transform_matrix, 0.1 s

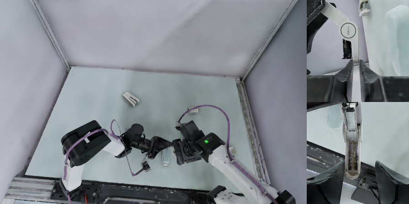R 156 -162 121, 19 22 -96, 35 -93 -15, 49. L 225 -101 95, -19 -96 -20, 17 17 -97, 8. Camera -84 -28 938, 54 2 -84, 7 -100 2
right matrix: 0.918 0.346 0.195 0.156 0.302 -0.927 0.223 -0.162 0.258 -0.145 -0.955 0.121; gripper: 0.049
left matrix: -0.967 0.173 -0.187 0.225 0.216 0.169 -0.962 -0.101 -0.135 -0.970 -0.201 0.095; gripper: 0.008

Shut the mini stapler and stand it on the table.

right matrix: 0.910 0.375 0.179 0.152 0.320 -0.907 0.274 -0.156 0.265 -0.192 -0.945 0.125; gripper: 0.044
left matrix: -0.967 0.172 -0.187 0.225 0.216 0.170 -0.961 -0.101 -0.134 -0.970 -0.202 0.095; gripper: 0.000
